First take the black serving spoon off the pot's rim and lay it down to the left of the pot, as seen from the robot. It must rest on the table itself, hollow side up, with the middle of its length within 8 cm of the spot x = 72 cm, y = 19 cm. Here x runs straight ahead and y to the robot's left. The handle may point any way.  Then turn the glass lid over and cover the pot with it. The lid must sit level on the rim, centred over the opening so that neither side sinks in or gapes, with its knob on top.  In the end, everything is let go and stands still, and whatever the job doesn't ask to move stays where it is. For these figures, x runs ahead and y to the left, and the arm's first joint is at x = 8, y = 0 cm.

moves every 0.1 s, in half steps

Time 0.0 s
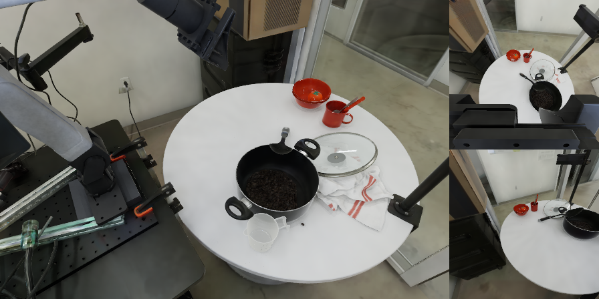C548 R496566383563566540555499416073

R515524506496494502500
R533548512492486501500
R547572515488480503495
R554598518483476508495
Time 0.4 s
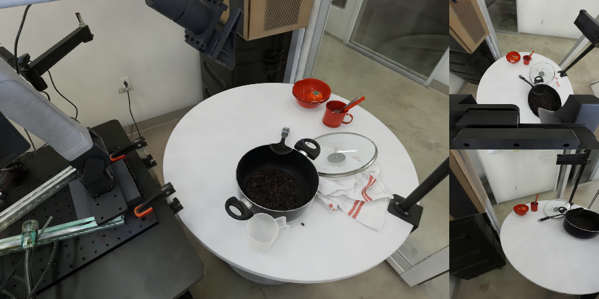C548 R501568384563565542557496418068

R550614519481472512500
R535598516483476510500
R535592516485474508500
R537592516485474506500
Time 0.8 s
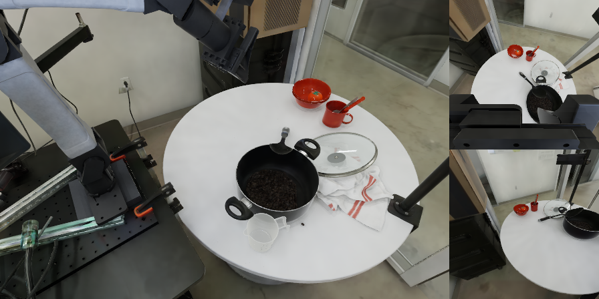C548 R508579387557570543565493425067

R544604517483472508500
R535594512485476508500
R535590512485476506493
R541582514487474505493
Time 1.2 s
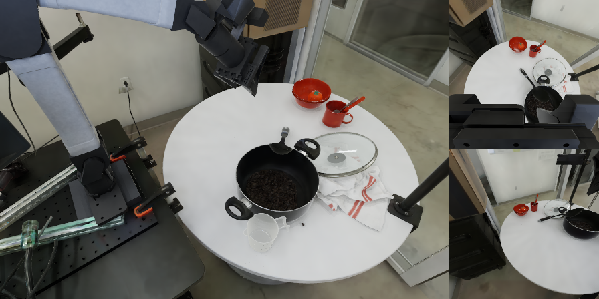C548 R514591389551575543573490432060

R550590517485472504500
R541576514487476505500
R541574514487476505495
R542572517488474503495
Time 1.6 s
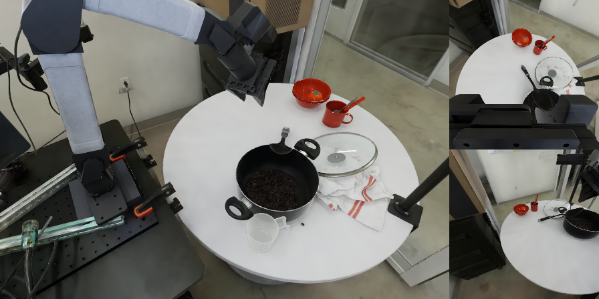C548 R520602391545579543579488440055

R554582520488472503500
R539578512489478505500
R535584508487478507500
R537584510487476507500
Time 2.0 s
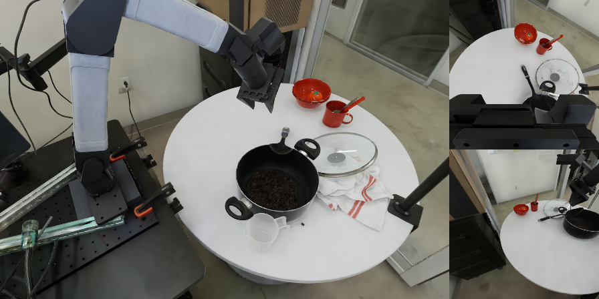C548 R528611394540581543585485449055

R547590515485472506500
R533582508487476509500
R528590503487476511493
R526594501485476512493
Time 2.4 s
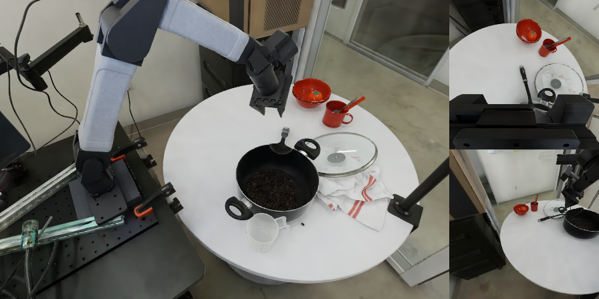C548 R537619398537582543589482458048

R530602503483474512500
R514598497482478514500
R501594492482478518495
R495586491484480518495
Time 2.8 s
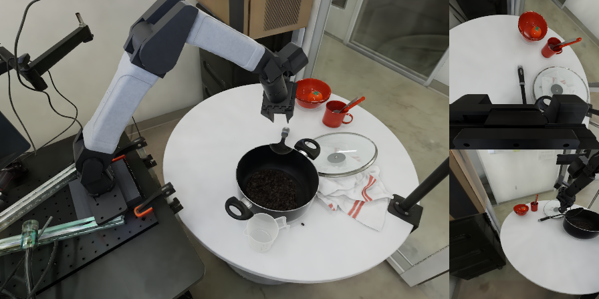C548 R544628400533584542592480467042

R499580492486482517500
R493578489488484517500
R485576486488486519500
R482572484488488519500
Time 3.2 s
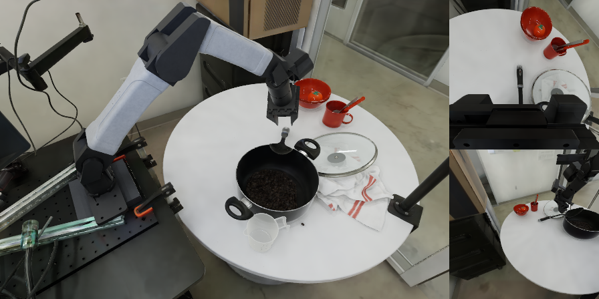C548 R548632402531586541594479473042

R482568484488490519500
R480566484490492517500
R482566484490492517500
R480566484490492517500
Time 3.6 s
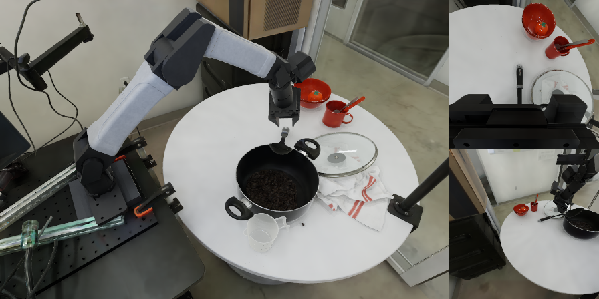C548 R549634402530587540595479476042

R480564484490492517500
R474560481490494517500
R472554481492494517500
R472552481492496517500
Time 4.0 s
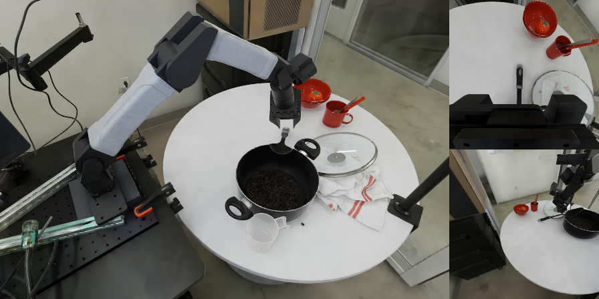C548 R550636402529587540595479477042

R474552481492496517500
R474552481492496517500
R474548483494496515500
R477534486495498512500
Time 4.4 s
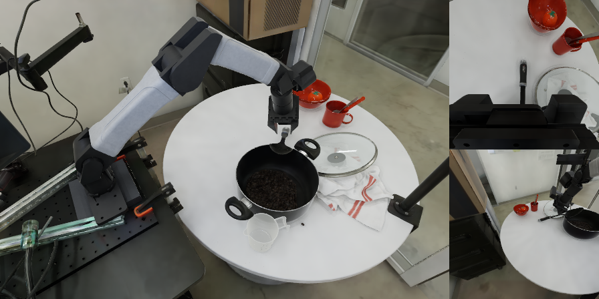C548 R548641400523590538596484479042

R488512495
R496502500
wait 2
R505514513
R512530523
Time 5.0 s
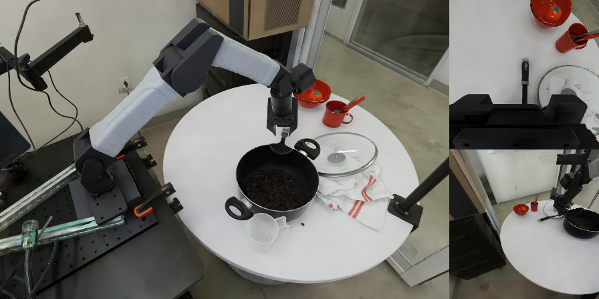C548 R547643400521590537597486480042

R520552540
R529564549
R521546544
R512534539
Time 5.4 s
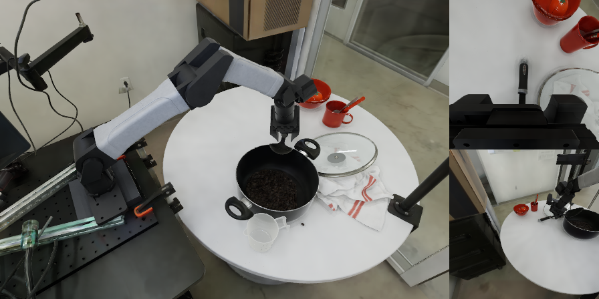C548 R551653404521590537597486481042

R509524533
R511512525502506498500
R508504517500506498500
R503500512500506500500
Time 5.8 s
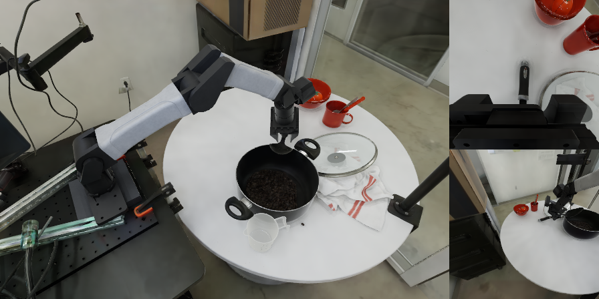C548 R552656406520590538597486481042

R503496512500506498500
R503494512500506498500
R503496512
R503496510500504498460
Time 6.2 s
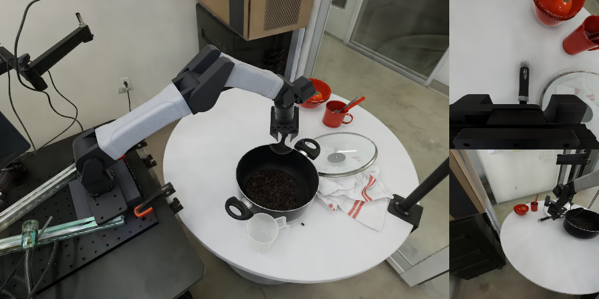C548 R552656407521590538597486480035

R503496506500504498460
R502500500498502498473
R502502496498502498488
R502502498498500498489
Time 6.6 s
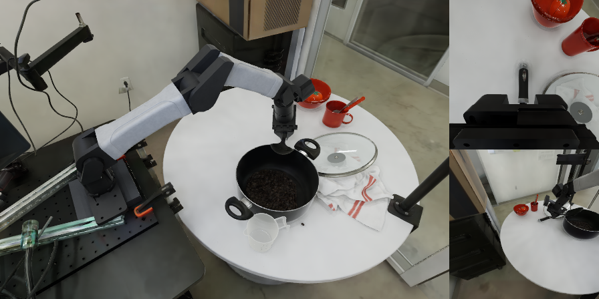C548 R552655408521590538597486479013

R502500498500500498489
R502482498
R502462500
R500432500
R500400502
R491392529506498499490
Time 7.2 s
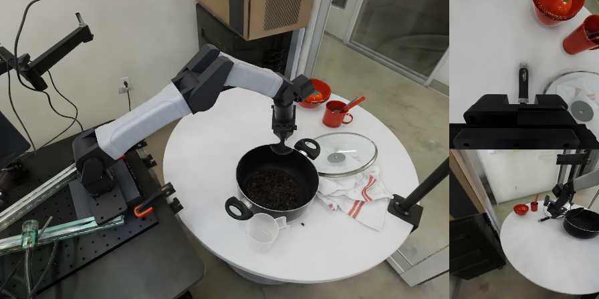C548 R550655407519591537597488479013

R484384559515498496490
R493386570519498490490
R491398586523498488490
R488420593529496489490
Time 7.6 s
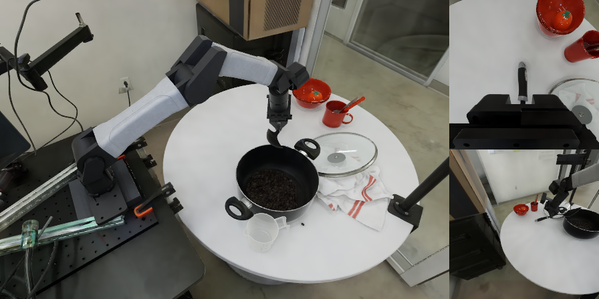C548 R546649415519590539597488479006

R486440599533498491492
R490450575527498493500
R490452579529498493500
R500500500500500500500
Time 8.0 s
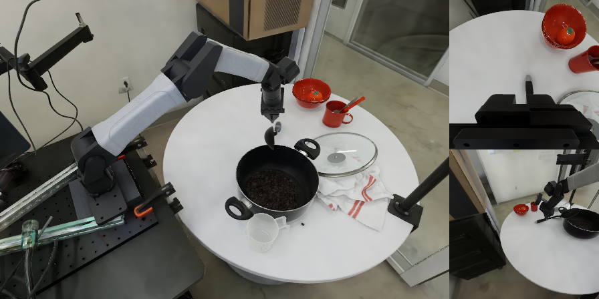C548 R542649425520587545597489479000

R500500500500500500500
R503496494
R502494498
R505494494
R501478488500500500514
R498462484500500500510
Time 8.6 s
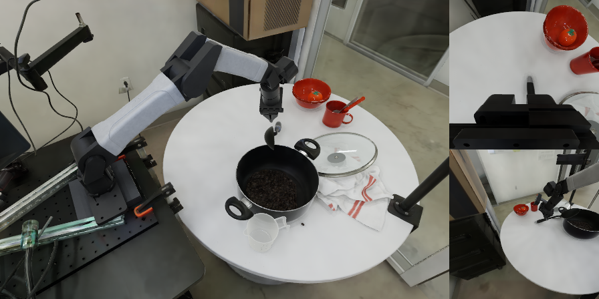C548 R542650426519587546597490479008

R496442465496498500523
R495420453492496497509
R510408445487494493514
R530406443485492486500
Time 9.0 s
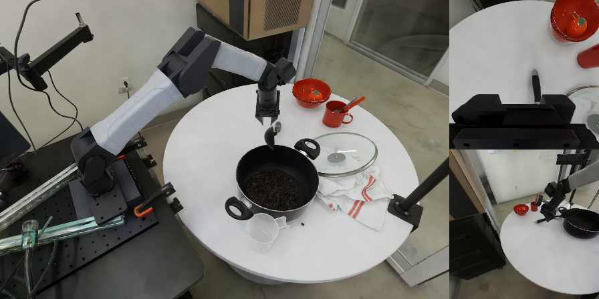C548 R538649421515590540598492481028

R539420440485490486500
R532436445485492488500
R529442453487492489505
R526444465489490489505
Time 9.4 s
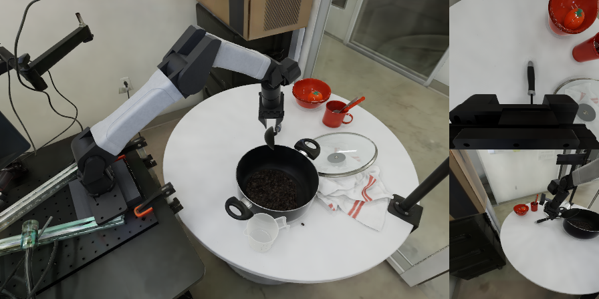C548 R540647414516593533598490483032

R527442471493490489500
R529442473493492489500
R531444471493492489500
R529448469493494489500
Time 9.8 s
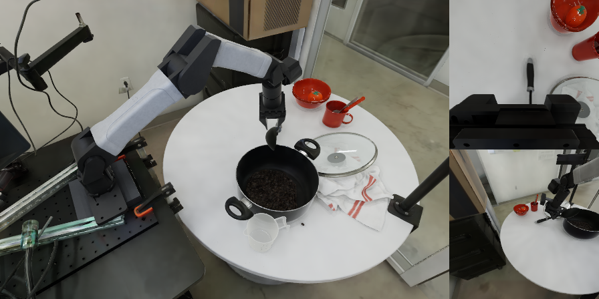C548 R541646411516594530598488487034

R527454469493494489500
R523458474495494491500
R520458480497494492500
R518458486499496494500
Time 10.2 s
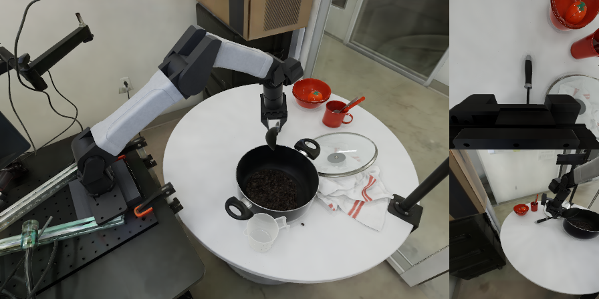C548 R542645409517595528598486488034

R517456488501496494500
R517456490501496494500
R519456490503496492500
R519458492503498492500
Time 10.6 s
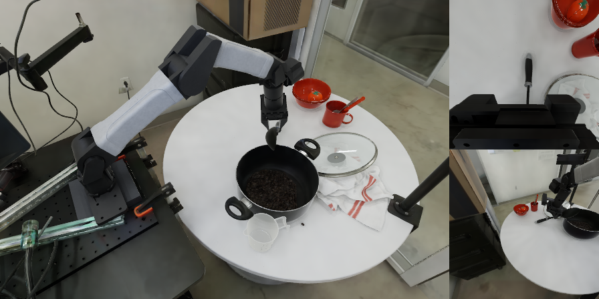C548 R542645408516595527598486489034

R516460498503498492500
R512466501503498494500
R506478505
R500494504
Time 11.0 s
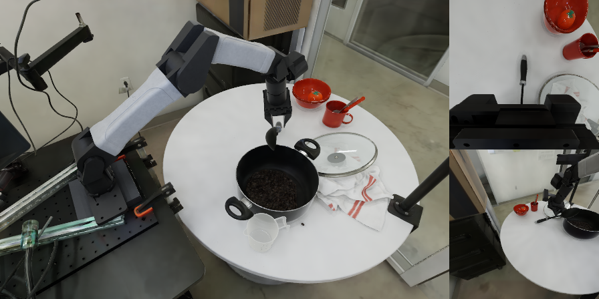C548 R545640408520594528598483490034

R496504502
R496506502
R496506502
R496506502
R498506502
R498506502
R498506502
R498504502
R498506502
R500504500
R499524508500504500500
R500542516498506498500
R506560521498506498500
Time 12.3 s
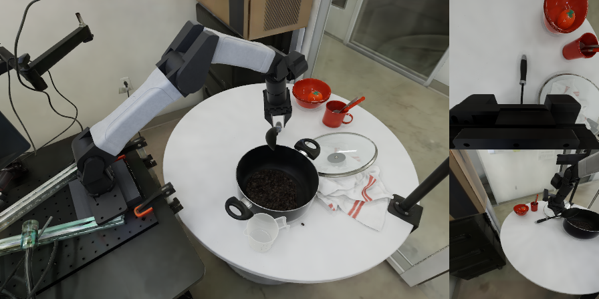C548 R545639408520594528598482489034

R510578523498506498500
R509594525
R506602521498504504500
R502592516498504504500
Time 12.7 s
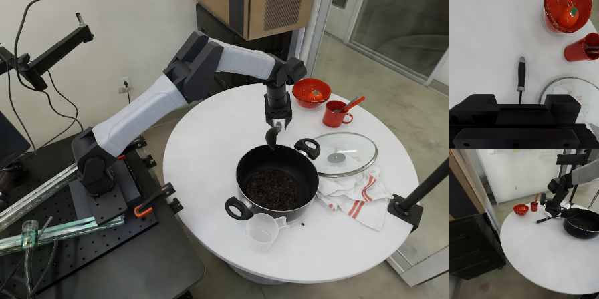C548 R547647411522594528598481489034

R503580512
R497560508498504502500
R495548508
R493542505
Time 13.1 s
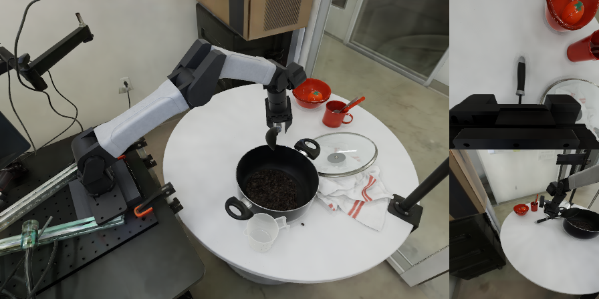C548 R548651412522594527598481489034

R493542505
R493542505
R493542505
R494538503498504504467
R494528501498504504467
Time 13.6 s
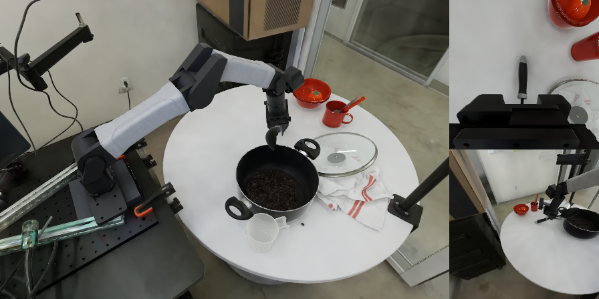C548 R548655412522594527597481488013

R498512500500502502481
R498502496
R496502496
R496502496
R494474495
R492446495
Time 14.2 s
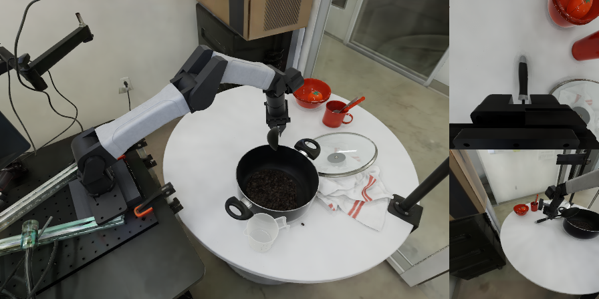C548 R548656413522594526597481487005

R491418493
R491392493
R491366493
R498344498
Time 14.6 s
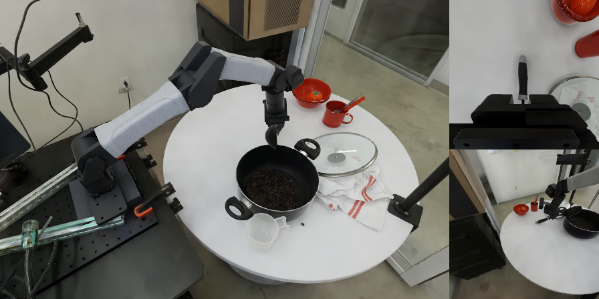C548 R545651411518596524598485488004

R506360503505500492497
R511384507507500491497
R511410507507500493497
R508428505505500494497
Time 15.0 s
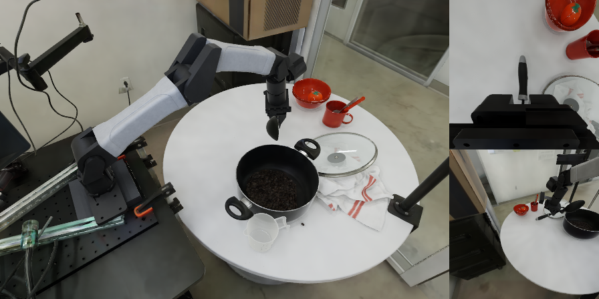C548 R545643411519595524598484487004

R508432505505500494497
R510436505505500494497
R512438505505500492497
R513444507505500492497
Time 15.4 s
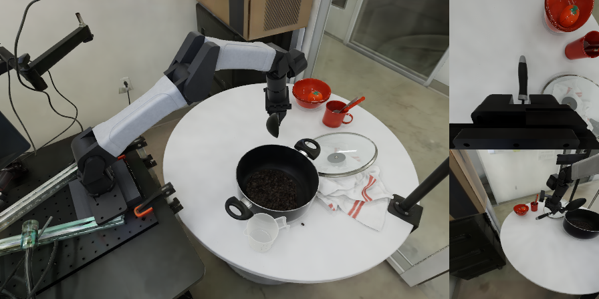C548 R545639411519595524598484487004

R511458507505500492497
R508480503
R500506498
R496522496
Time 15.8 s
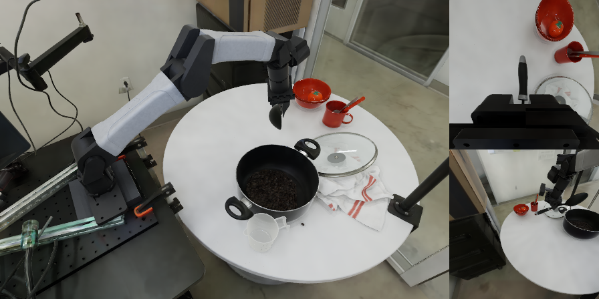C548 R547632412523594527597480487004

R494526495
R494526495
R494526495
R494524497
R498518500
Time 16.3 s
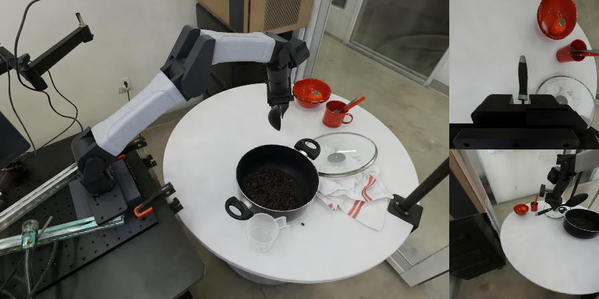C548 R546633412521594526597481487004

R500514500
R502512500
R502512500
R500512500
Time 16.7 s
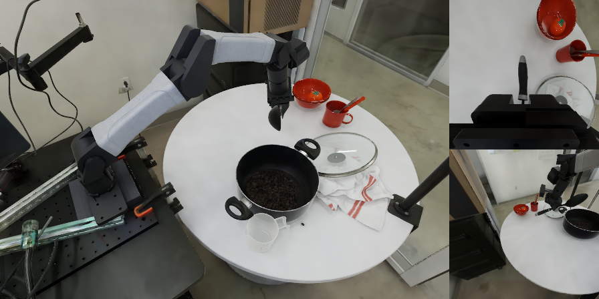C548 R546633412522594527597481487004

R498512500
R498512500
R498512498
R498512498
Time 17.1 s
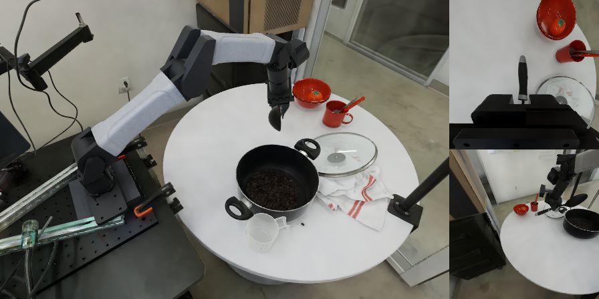C548 R546634412522594527597481487004

R498508498
hold
hold
R500494500
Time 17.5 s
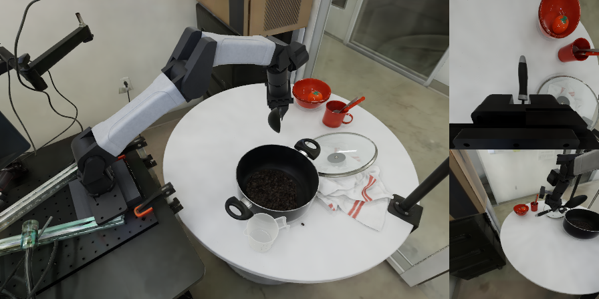C548 R546635412521594526597482487004

R500494500
R500494500
R500494500
R500494500
R500494500
R500494500
R500494500
R498496520503496492497
R494494540508492483497
R491488567511488471497
R500458599519484456497
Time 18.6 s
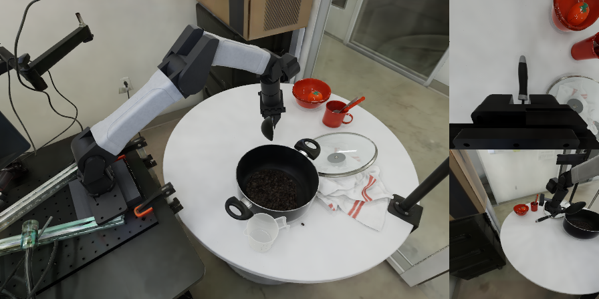C548 R540645412519595524598483491004

R525428603523486450497
R538412613528488443497
R545412611531488439497
R539422585525492450497
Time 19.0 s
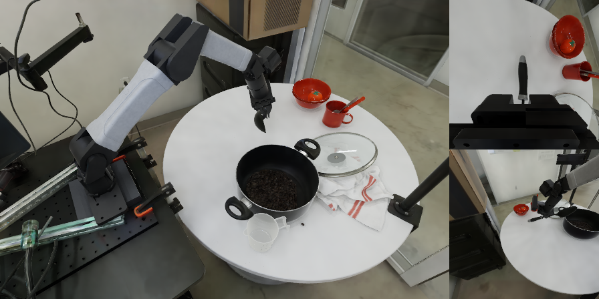C548 R538644426533588534594466496004

R534438582523490450497
R526446593522488448497
R524446581519490454497
R518448592521486452497
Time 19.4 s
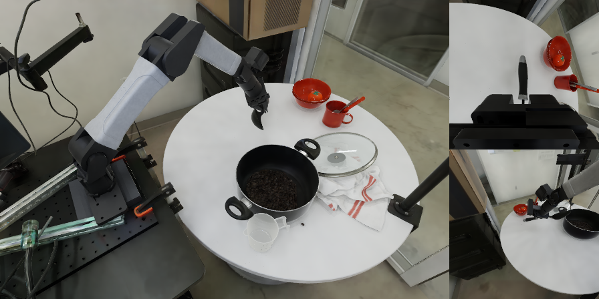C548 R537644436545579542587451498004

R518456598521486450497
R520466577519490456497
R514488578517488456497
R506518577515488457497
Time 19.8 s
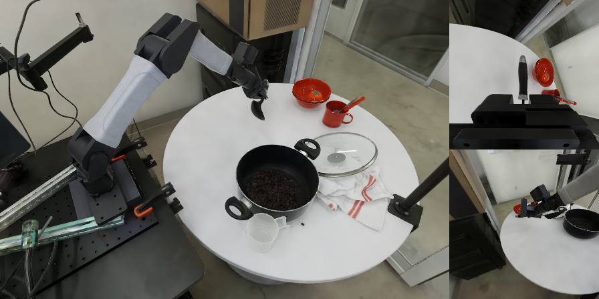C548 R539639449556563553576435497004

R501536562510490463497
R494556560506490466497
R495554562508490465497
R503536565512490463497
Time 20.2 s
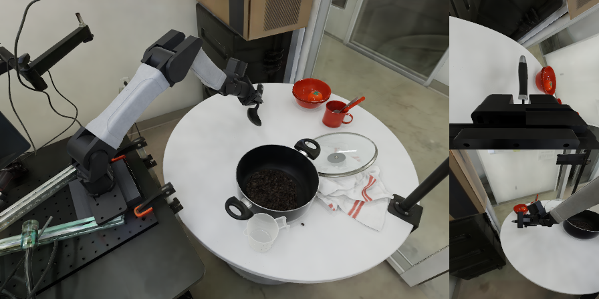C548 R535652457560556558568426501004

R510532561514492465497
R514526554513494469497
R517518546513496473497
R517506532510498479497
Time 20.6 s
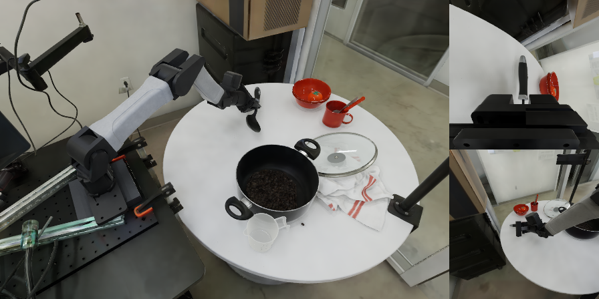C548 R535661462562548562561421500004

R512506523508500483497
R510506521506500485497
R510508523505500486497
R506512519505498488497
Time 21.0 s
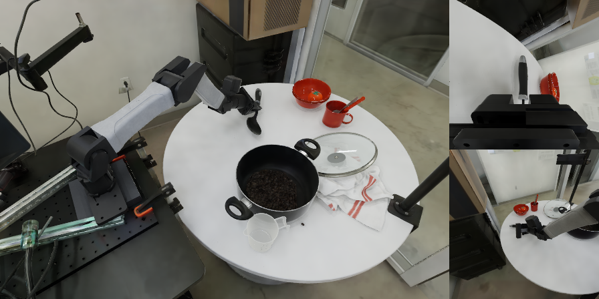C548 R536665464564544563558419498004

R502512516503498490497
R503506514503498490497
R503504514503498490497
R503502514503500490497
